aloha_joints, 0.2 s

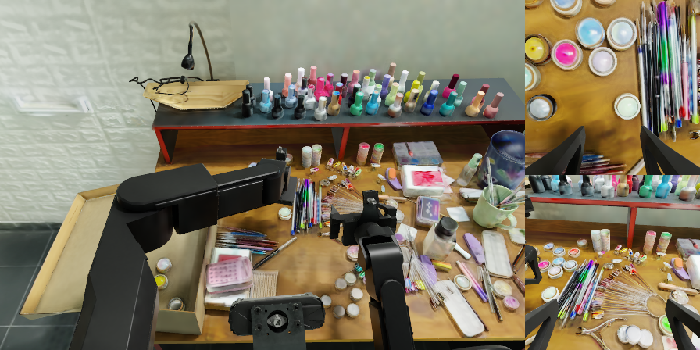R joints -4 6 -1 -121 -5 -1 53, 446 -227 158, 95 1 -32, 1 -100 1, 99. L joints 78 -2 -99 67 98 48 -52, 551 -58 80, 28 -10 -95, -30 -95 1, 51. Camera -42 19 855, 66 -4 -75, -9 -100 -2
[1.364, -0.035, -1.723, 1.174, 1.712, 0.842, -0.915, 0.51, -0.064, 0.098, -0.021, -2.108, -0.091, -0.011, 0.926, 0.99]

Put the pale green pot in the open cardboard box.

[1.346, 0.011, -1.738, 1.097, 1.713, 0.810, -0.928, 0.51, -0.064, 0.098, -0.021, -2.108, -0.091, -0.011, 0.926, 0.99]
